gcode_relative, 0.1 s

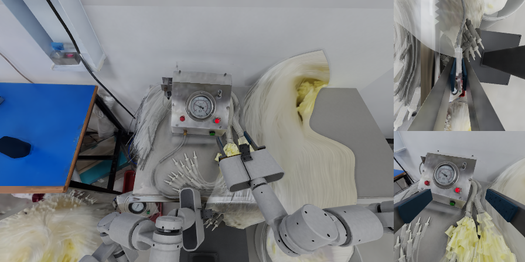R 569 -82 196, 90 22 -38, 25 -97 1, 94. L 325 22 14, 4 -25 -97, -99 -12 -1, 8. Base. Camera 344 41 715, 44 1 -90, 1 -100 0

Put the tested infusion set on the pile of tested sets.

T2 G91 G1 X-3.5 Y-2.8 Z-2.7 A-0.1 B0.1 C-0.3 S3.7
